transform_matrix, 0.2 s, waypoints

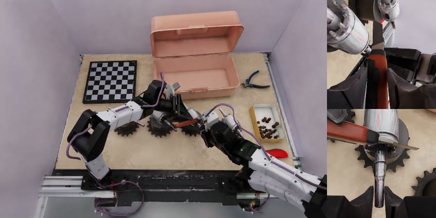R 199 -141 96, 68 39 -62, 52 -86 2, 16. L 247 -65 157, 1 -91 -42, -4 -42 91, 31. Camera -145 12 977, 47 3 -88, 2 -100 -3
right matrix: 0.522 0.515 0.680 0.199 0.336 -0.857 0.391 -0.141 0.784 0.024 -0.620 0.096; gripper: 0.016
left matrix: 0.999 -0.040 0.005 0.247 -0.012 -0.421 -0.907 -0.065 0.038 0.906 -0.421 0.157; gripper: 0.031

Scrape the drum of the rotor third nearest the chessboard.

right matrix: 0.515 0.519 0.682 0.199 0.341 -0.854 0.392 -0.141 0.786 0.031 -0.617 0.097; gripper: 0.000
left matrix: 0.999 -0.037 -0.032 0.233 -0.045 -0.440 -0.897 -0.060 0.019 0.897 -0.441 0.182; gripper: 0.000
